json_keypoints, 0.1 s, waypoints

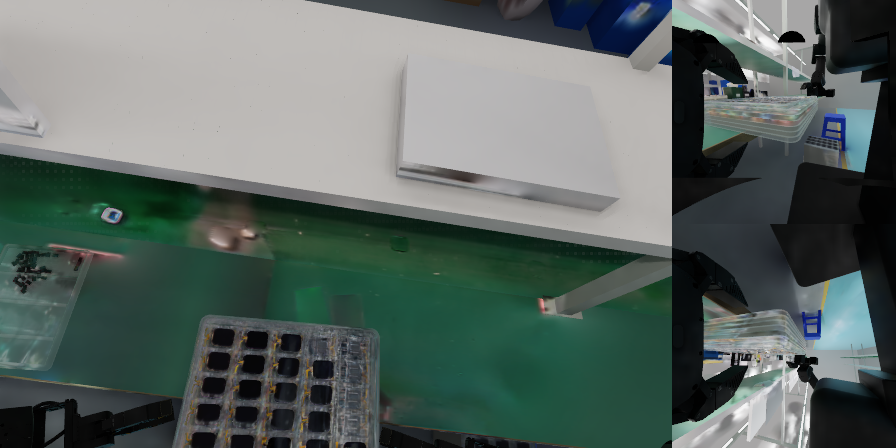R 127 -182 44, 37 90 -23, 8 21 97, 107. L 199 192 47, 23 -95 -21, -5 21 -98, 107. Camera 149 -9 912, 46 -13 -88, -7 -99 11
{"right": {"points": [82.8, -290.5, 71.8, 122.1, -196.0, -17.6, 132.3, -168.8, 106.3]}, "left": {"points": [171.0, 306.3, 72.9, 195.8, 205.8, -15.0, 201.6, 179.1, 109.4]}}

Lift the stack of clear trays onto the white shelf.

{"right": {"points": [80.1, -289.5, 49.3, 122.1, -187.2, -29.8, 128.3, -171.6, 96.9]}, "left": {"points": [165.2, 308.2, 48.8, 191.1, 200.3, -29.8, 195.3, 184.7, 97.0]}}
